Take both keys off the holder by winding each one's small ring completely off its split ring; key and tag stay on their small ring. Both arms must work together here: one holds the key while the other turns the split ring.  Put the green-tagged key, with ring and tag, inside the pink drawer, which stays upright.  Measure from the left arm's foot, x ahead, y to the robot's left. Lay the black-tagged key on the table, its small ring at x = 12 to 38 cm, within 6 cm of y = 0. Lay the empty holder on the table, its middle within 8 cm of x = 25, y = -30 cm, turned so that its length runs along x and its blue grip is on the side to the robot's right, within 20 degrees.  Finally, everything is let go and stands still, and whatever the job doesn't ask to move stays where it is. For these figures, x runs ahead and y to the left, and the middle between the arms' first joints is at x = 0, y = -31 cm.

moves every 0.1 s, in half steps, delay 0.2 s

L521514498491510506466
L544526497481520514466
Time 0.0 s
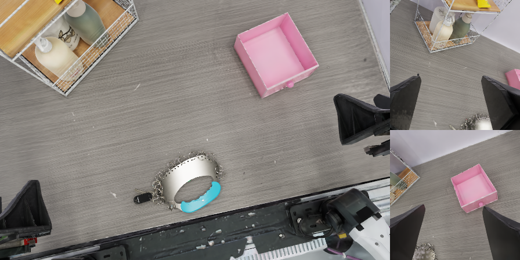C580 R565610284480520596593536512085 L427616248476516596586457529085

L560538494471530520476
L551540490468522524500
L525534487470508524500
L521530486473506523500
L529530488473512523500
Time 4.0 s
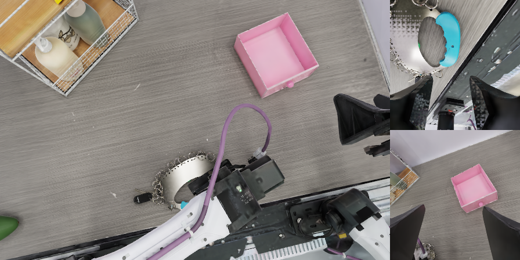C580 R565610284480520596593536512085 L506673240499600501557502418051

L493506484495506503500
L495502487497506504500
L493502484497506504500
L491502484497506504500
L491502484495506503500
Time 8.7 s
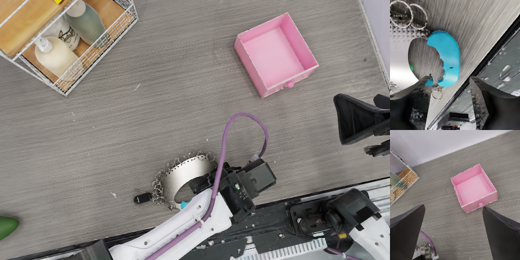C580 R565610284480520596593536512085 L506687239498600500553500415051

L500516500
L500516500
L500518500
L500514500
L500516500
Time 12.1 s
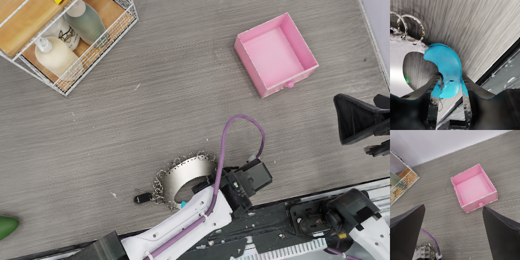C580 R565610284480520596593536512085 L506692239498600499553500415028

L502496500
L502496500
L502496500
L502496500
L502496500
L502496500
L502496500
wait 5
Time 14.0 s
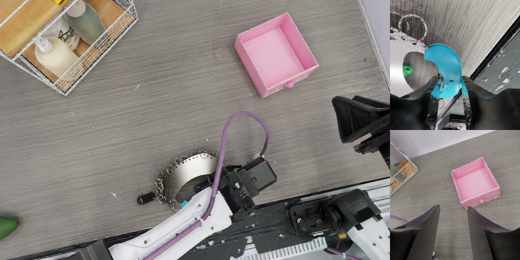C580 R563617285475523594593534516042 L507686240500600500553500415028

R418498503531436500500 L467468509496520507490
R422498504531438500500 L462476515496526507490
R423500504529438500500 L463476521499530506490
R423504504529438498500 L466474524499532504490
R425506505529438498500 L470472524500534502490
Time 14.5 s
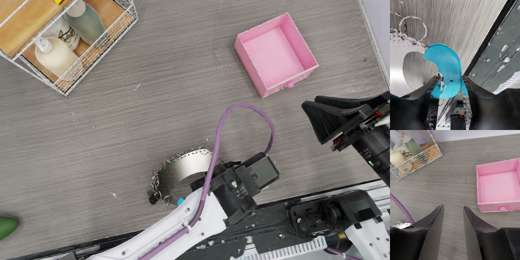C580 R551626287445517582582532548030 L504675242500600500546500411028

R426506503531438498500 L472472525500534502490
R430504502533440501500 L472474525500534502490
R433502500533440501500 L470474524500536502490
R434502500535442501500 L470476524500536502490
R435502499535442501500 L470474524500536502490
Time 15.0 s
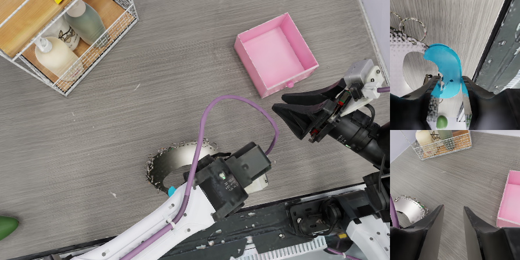C580 R538634289421514559561528575030 L500670246500600500530500405028

R435504499535442501500 L472474525500534502490
R434506494535440501500 L472474525500534502490
R432508492535438501500 L472476525500534502490
R434500492536440504500 L472476525499536504490
R433494496538440504500 L472476525499536504490
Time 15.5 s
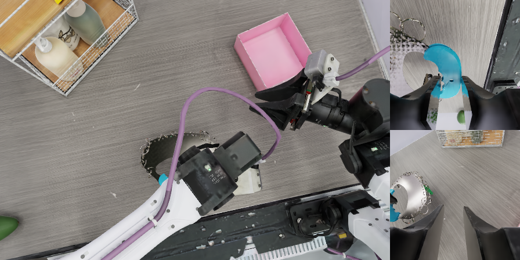C580 R528643291406513533535523591030 L495664250500600500512500401028

R434486500540440506500 L474476527500536502490
R434490502540440506500 L472476527500534502490
R437498499536440505500 L470474526500534502490
R436516493529454506500 L475476523500532502490
R438532485522466505500 L477480520500530502490
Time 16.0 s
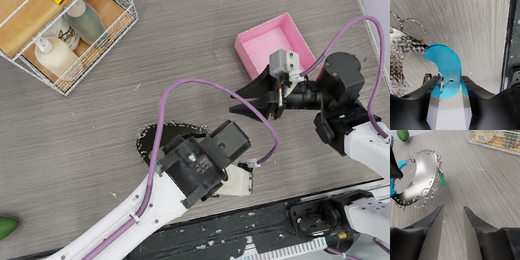C580 R517650292401511503504513599030 L490659255500600500493500400028

R443544480513478505500 L482484519500528502490
R458524487511486504500 L487492514500520502490
R466516495513494507500 L489492512500518502490
R470512498511498506500 L490494510500514502490
R468518495507498504500 L492494511500512502490
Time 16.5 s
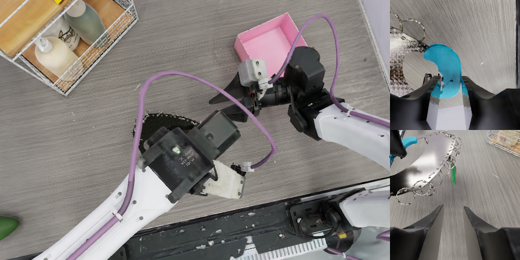C580 R507658291402511486487506599030 L487656258500600500479500402028

R471524492 L491494512500510500490
R477518493 L494494511500510500490
R480514496 L494496509500508500490
R483514494 L494496509502508500490
R483514492 L494498507502508502490
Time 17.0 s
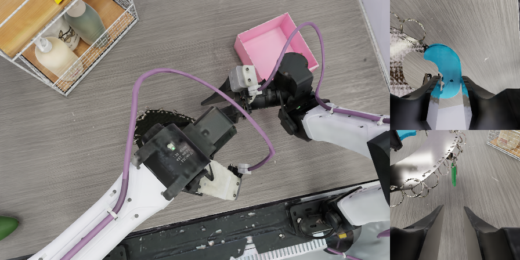C580 R503662291402510486486502599030 L485654259499600499473499404028

R483514492 L494498509502506502490
R484512490 L494498509
R488508491 L496500507
R491502492 L498502508
R493500492 L499504506
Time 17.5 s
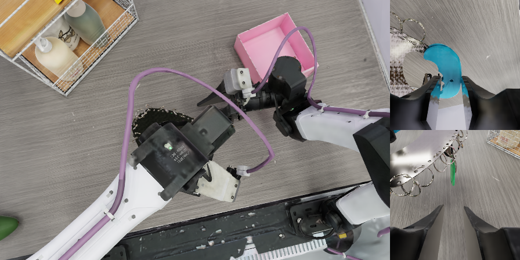C580 R501665291401510486486501599030 L485653260499600499470499404028

R493500492 L499504506
R495502493 L499504506
R497502495 L499504506
L499504506
L499504504
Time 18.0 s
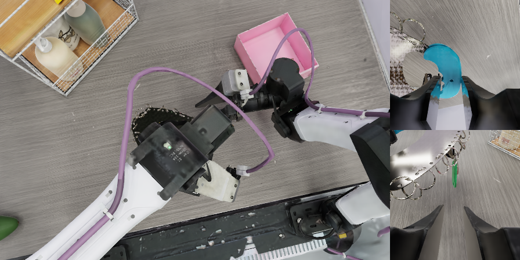C580 R500665290402510486486502599030 L485653260499600499470499405028

L501504504
L502504502
L502504502
L502504502
L502504500
L502504500
L500504500
L500504500
L502504500
L502504500
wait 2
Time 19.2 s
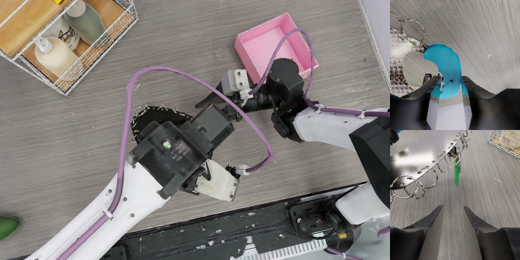C580 R500665290402510486486502599030 L485653261499600500470499405028

hold
hold
R484498499500500500495
R466496497500500500495
R453494498
R452486506
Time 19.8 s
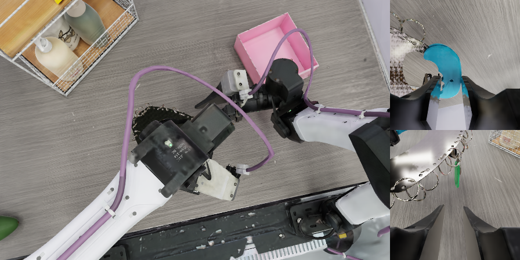C580 R499665289402510485485503599028 L485654261498600500470499405028

R457476518505504505500
R469474522507506506500
R473476521505504505500
R474476519505504505500
R472476519505504505500
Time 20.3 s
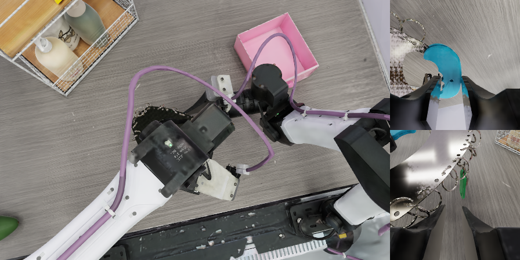C580 R493667287402511484484505599026 L485654261498600500470499405028

R472476517505502505500
R470476514505502505500
R470474514507502506500
R477474513505502505500
R481474514505502505500
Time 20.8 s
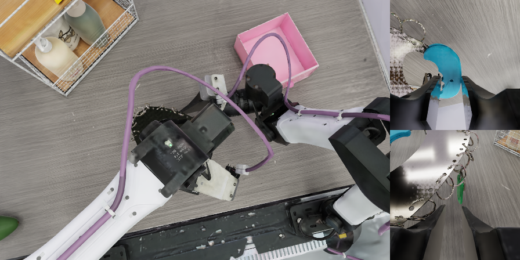C580 R490667287402512485485505599026 L484653260497600500470499405028

R485472515505500505500 L504500501
R485472513505500505500 L504500501
R485474513505500505500 L504502501
R485474513505500505500 L506502501
R487476512505500505500 L506502501
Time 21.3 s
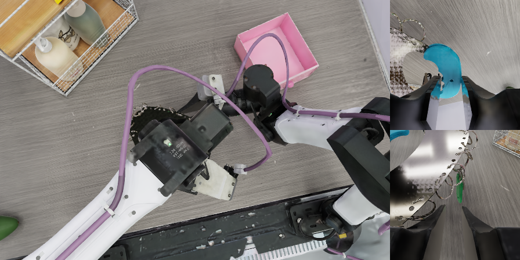C580 R489667288402512486486504599026 L483653261496600499470498404028

R490480508505500505500 L508502500
R493482505503500505500 L509502498499504496490
R493484503 L511502496499506496490
R493486503 L511502496499506496490
R496488501 L509502496499506496490
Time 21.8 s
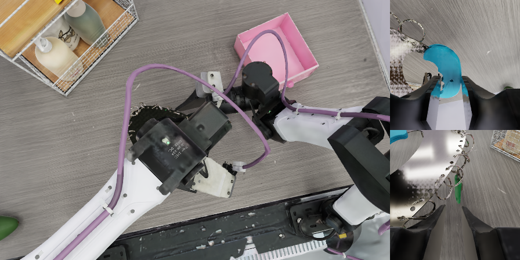C580 R488666289402511486486504599026 L482653261496600500472499404028

R496488501 L511502496497506495490
R496490501 L511504496497506495490
R496490501505500503500 L511504496497506495490
R498490502 L511504496497506495490
R498490500 L511504496497506495490
R498492500505498503494 L503504496497514495490
R498490500505498503494 L492504498497524495490
R498490500 L486504499497532495490
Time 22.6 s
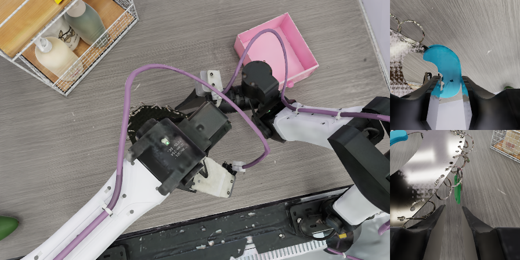C580 R488665289402511486486504599025 L482653261496600500472499404028

R500494502 L484506497497536495490
L485506493495534497490
R508508500 L475506495496528501490
R511512498 L468502497497524504490
R511514496 L462500498499522506490
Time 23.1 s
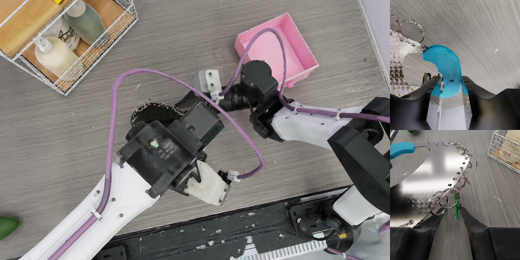C580 R486662289401509485485500599020 L482653262500600500458500409028

R511512496 L462498496501516506490
R509514496495500497500 L467498493498510508490
R509514496495500497500 L469498491498504508490
R509512496495500497500 L470500489498500510490
R509512496 L470500489498496510490
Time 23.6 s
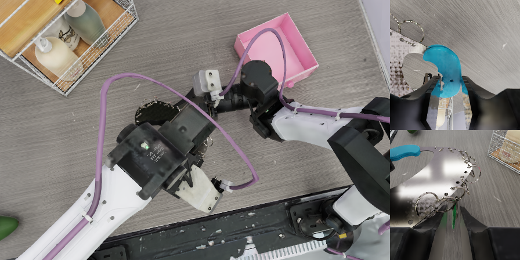C580 R486662289401509485485500599020 L481654263502600500446501416028

R505508497 L470500489498496510490
R503506496 L471498490498496510490
L477498493498496508490
L483498494499498506490
L487500495
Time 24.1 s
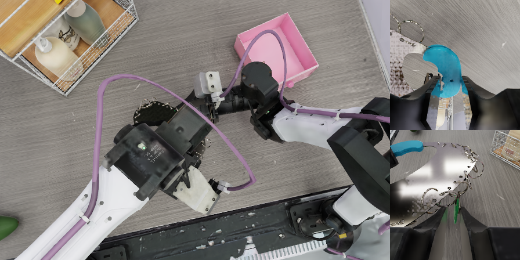C580 R487663288402509485485501599020 L480654262502600500446501416028

L493500496
hold
hold
hold
hold
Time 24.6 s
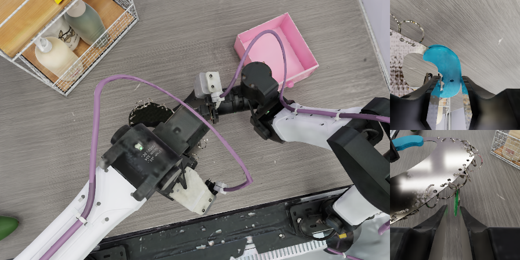C580 R487663288402509485485501599020 L478653262499600499447499415028

hold
hold
hold
hold
hold
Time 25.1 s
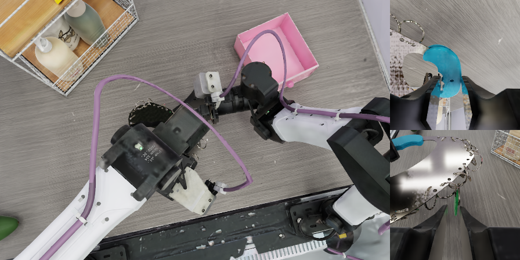C580 R487664288402509485485502599020 L478653262499600499447499415028

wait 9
R497500504 L492500507500508500490
R495500505 L483500511500518500490
R492500507 L475500513500528500490
R490500508 L470500514500534500490
R486500507 L469500510500536500490
R484498509 L474502507500534500490
R481498510 L476504505500530500490
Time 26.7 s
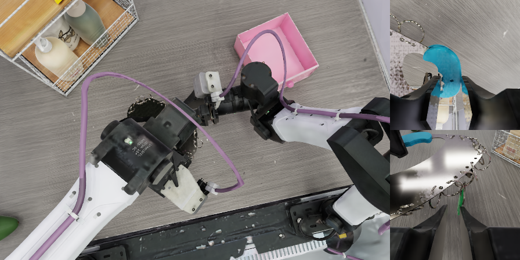C580 R487664288402510485485503599020 L475653264499600500439499421028

R479498512 L479506504500528500490
R475498511 L479506504500528500490
R472496508 L480504506500528500490
R474496507 L485504505500522500490
R476496505 L491504502500516500490
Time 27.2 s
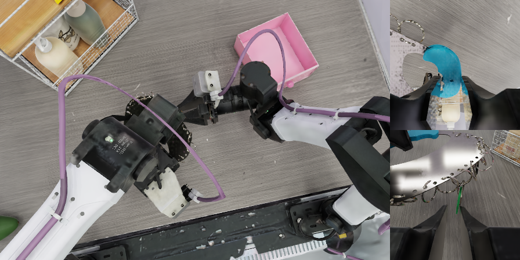C580 R486664289402510485485503599020 L471653266499600500428499431028

R480496508 L494506499500512500490
R480496508 L496506497500508500490
R480496508 L497506495
R482496506 L496504497
R485496505 L496504497
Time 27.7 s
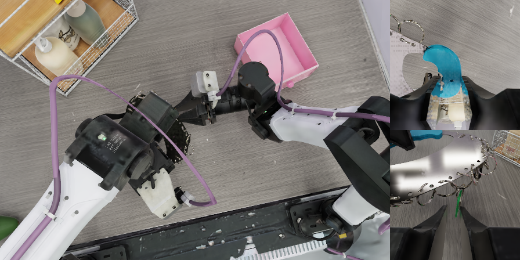C580 R485664289402510485485503599020 L470653266499600500423499436028

R491498502
R496498501
hold
hold
hold
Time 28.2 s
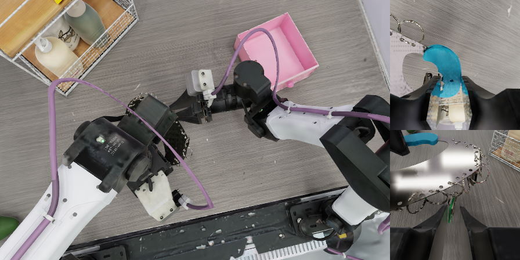C580 R483664289402510485486502599020 L469653266499600499422499437028

hold
R500500500500500500479
R500500500500500500479
R500500500500500500488
hold
hold
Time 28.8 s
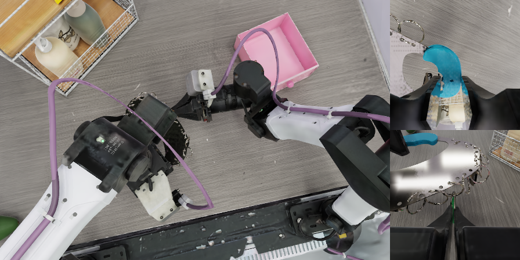C580 R483664289402510486486502599004 L469653266499600499422499437028

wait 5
R505510505515498499497 L500518500502500498490
R510520512529498498497 L500536500503500496490
R515530517542496497497 L500552500506500493490
R518536520550494496497 L505554507508500489490
R520530523554492497497 L508556510511500488490
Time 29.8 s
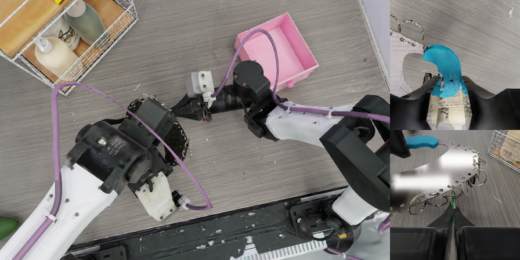C580 R483665290402511485485498599004 L468657265500600500422500437028

R520526523558492498497 L512556513511502486490
R517526518556490497497 L518554514514502484490
R515524517556490497497 L521550517514502482490
R513522515556490497497 L523548519514502481490
R513522517556490495497 L523548519514502481490
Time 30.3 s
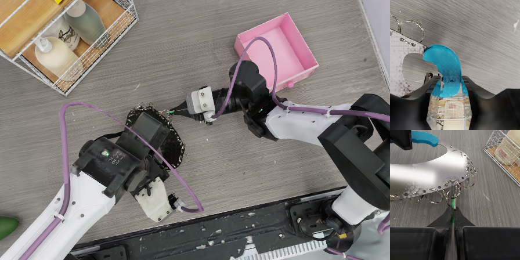C580 R484670292403517484480470593004 L466669264502600502423503436028

R509524514556490495497 L521550519514504481490
R506528511556490495497 L523550517514504481490
R502526511552490497497 L523546517514504482490
R499526506548490496497 L523540517512504484490
R496524501542490497497 L521532517509504486490
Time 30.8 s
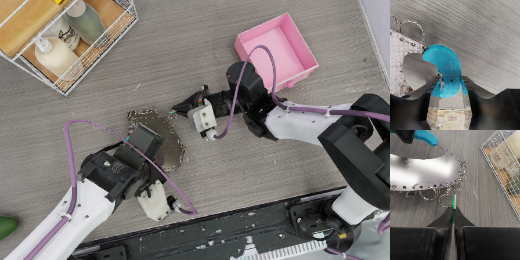C580 R485674294404524485474444579004 L466680264508599508424511436028

R498514500529492496497 L519520516507502487490
R498512500525494497496 L519518514506504489490
R498510500521494498496 L518520510504504491490
R496510499521494498496 L517524506504504491490
R496512497521494498496 L515526505502504492490
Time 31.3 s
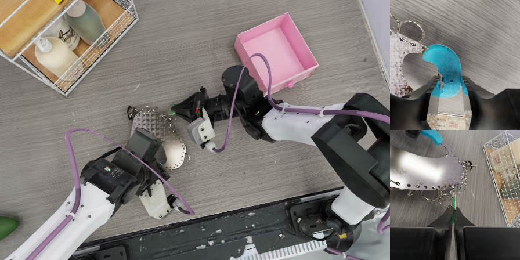C580 R485677294405529486469432567004 L467685265512598513425518437028

R496512497521494498496 L515526505502504492490
R498510498521494498496 L515526505502504492490
R500508498515496499496 L513522505500504492490
R500506498511496498496 L514518503499502494490
R502504498506498499496 L514514503497502495490
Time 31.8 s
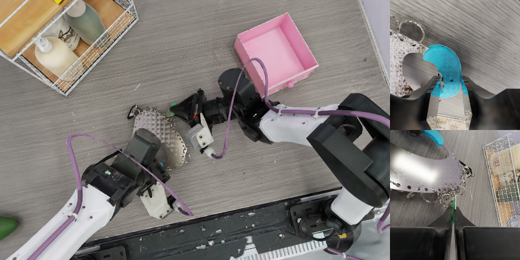C580 R484679294406531486467425558004 L467688265515598515425521438028

R503504496 L514512503
R503502496 L512514501496504497490
R503504496 L512512501497504495490
R503504496 L511510498
R501504494 L509508496
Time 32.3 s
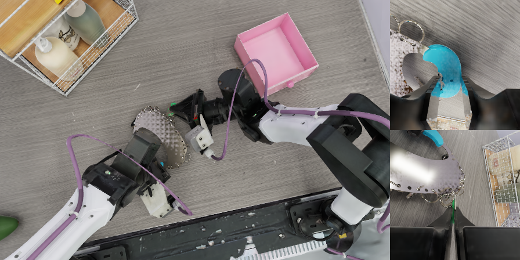C580 R483679294406532487466423555004 L468689266516597516425523438028

R501504494 L506504499
R501504494 L504502499
R503504495
R503502496
R503502496
